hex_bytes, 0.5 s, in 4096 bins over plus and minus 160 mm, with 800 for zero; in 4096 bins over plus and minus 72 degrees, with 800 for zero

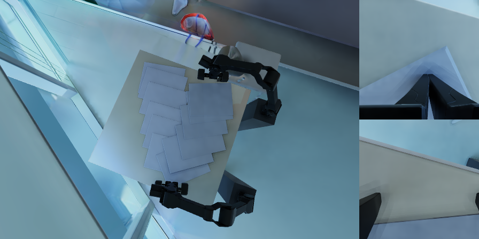R 204 1057 397, -2 100 0, 99 2 -10, 86. L -45 1056 -258, -1 100 1, -99 -1 10, 0. Camera 1070, 0 99 13, 100 0 0

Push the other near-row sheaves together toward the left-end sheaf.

74380182D7EF7F47FF00076F8408127FB800803FFF
